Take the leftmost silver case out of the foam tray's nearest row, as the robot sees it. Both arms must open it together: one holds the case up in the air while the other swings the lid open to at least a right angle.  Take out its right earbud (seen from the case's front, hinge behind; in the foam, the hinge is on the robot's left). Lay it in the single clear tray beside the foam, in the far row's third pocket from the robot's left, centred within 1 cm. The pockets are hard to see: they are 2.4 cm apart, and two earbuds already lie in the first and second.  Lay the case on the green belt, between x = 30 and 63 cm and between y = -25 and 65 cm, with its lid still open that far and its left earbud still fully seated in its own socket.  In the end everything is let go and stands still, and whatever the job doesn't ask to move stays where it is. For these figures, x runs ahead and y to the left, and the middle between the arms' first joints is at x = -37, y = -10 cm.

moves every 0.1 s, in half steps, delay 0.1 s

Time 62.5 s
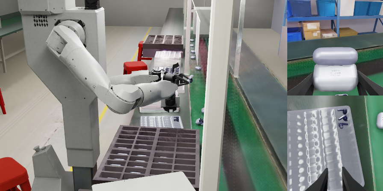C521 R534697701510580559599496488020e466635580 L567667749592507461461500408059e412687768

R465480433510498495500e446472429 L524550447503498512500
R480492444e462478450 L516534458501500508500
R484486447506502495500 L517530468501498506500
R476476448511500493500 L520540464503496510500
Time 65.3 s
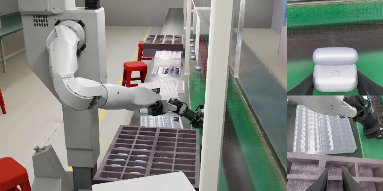C521 R518682663522562576597481488020e430618550 L589721702583550477474499403059e439684742

L507512511502498502500
L503510510
L503512508
L501512506e506500519
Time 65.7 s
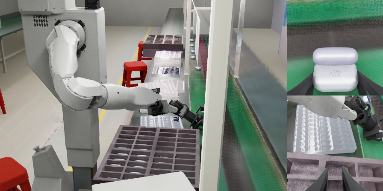C521 R518682663522562576597481488020e430618550 L590723703583551478475500403059e441684744

L501514506e506500521
L501514512
L503512512
L501508508
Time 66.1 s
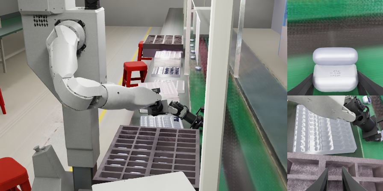C521 R518682663522562576597481488020e430618550 L590726704583551479475500403059e441684745

L501502506
L500500504
L500500504
L500500504
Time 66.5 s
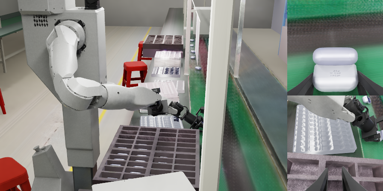C521 R518682663522562576597481488020e430618550 L590726704583551479475501403059e441684746

hold
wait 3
L500502498
L500504496
L499504494498500500500
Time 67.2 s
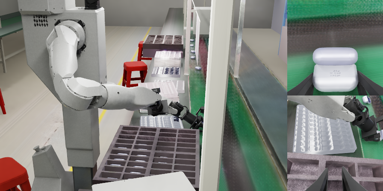C521 R518682663522562576597481488020e430618550 L590726705583551479475501403059e441684746

L499506492
L499506494
L499504494
L499504492e505500510
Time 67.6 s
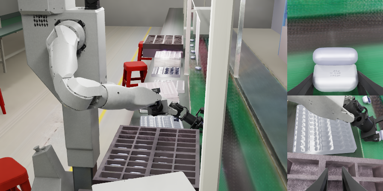C521 R518682663522562576597481488020e430618550 L590728705583551479475501403059e442684746

L499504492e507498511
L500506496
L500508500
L500508500
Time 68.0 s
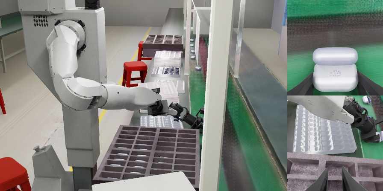C521 R518682663522562576597481488020e430618550 L590728704584550478475500403059e442684747

L498510498
L500500500500500500500
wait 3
L500504498
L500504498
L498506498
L500506498
L500506498
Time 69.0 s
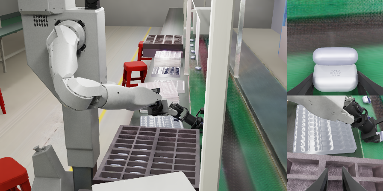C521 R518682663522562576597481488020e430618550 L590728704584550478475500403059e442684747

L498506498
L498506498
L498506498
L498504498
L498504498
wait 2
L500502500500500500514
hold
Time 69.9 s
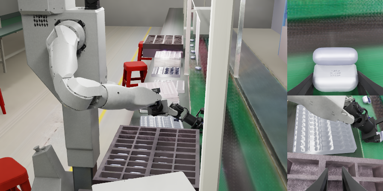C521 R518682663522562576597481488020e430618550 L591728704584549478475500403063e443684747

L500500500500500500496
L500500502500500500495
L500500498500502500495
hold
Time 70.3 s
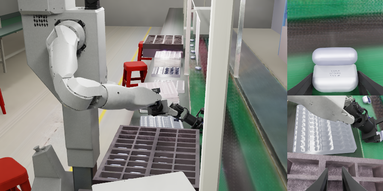C521 R518682663522562576597481488020e430618550 L591728704584549479476500403062e443684747

hold
hold
hold
L500500500500500500514
L500500500500500500514
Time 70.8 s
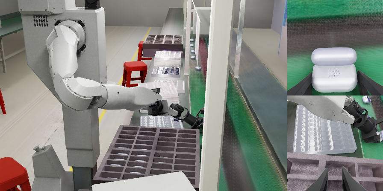C521 R518682663522562576597481488020e430618550 L591728703584549478475500403067e443684747

L500500502500498500509
hold
hold
hold
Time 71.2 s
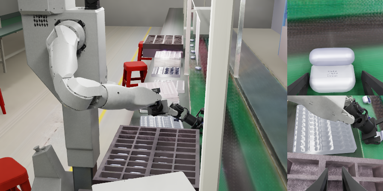C521 R518682663522562576597481488020e430618550 L591728703584549478475500403074e442684747

L489482507500500502507
L479462512500498502507
L467438512500498500505
L467420510
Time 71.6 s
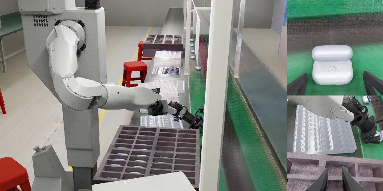C521 R518682663522562576597481488020e430618550 L587723705583552479476500403080e439685748

L462406504
L460402504
L476436505
L492476505
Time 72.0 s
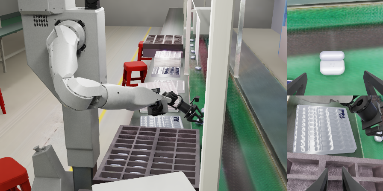C521 R518682663522562576597481488020e430618550 L580706705584550479476499403081e433686750

L500502504
L500500504
L502496504
L502496502
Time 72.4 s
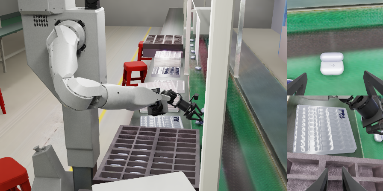C521 R518682663522562576597481488020e430618550 L580706705584551479476500403081e432687750

L502496502
hold
hold
hold
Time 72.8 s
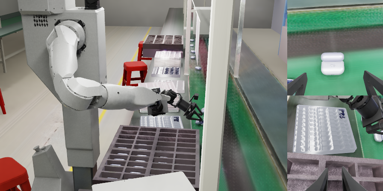C521 R518682663522562576597481488020e430618550 L580706705584551479476500403081e432687750

hold
hold
hold
hold
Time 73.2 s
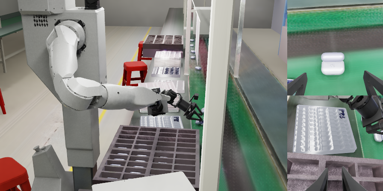C521 R518682663522562576597481488020e430618550 L580706706584551479476500403081e432687750

hold
hold
hold
hold
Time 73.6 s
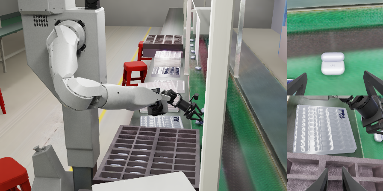C521 R518682663522562576597481488020e430618550 L580706706584551479476500403081e432687750

done
